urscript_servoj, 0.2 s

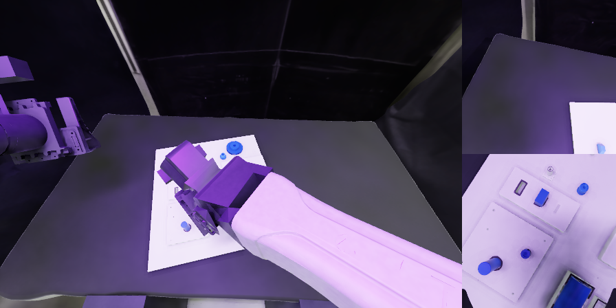R joints 50 96 74 -44 2 7, 228 24 92, 28 29 -92, 68 -73 -2, 40. L joints 12 73 72 -40 0 -1, 338 320 218, 73 15 -66, 21 -98 1, 73. Camera 121 -17 510, 57 0 -82, 1 -100 0
servoj([0.8741, 1.6809, 1.2984, -0.7750, 0.0321, 0.1200]) # right
rq_move(116) # right
servoj([0.2058, 1.2801, 1.2546, -0.6974, 0.0076, -0.0156]) # left
rq_move(3) # left

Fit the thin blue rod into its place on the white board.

servoj([0.7692, 1.5604, 1.2048, -0.7941, 0.0542, 0.1422]) # right
rq_move(115) # right
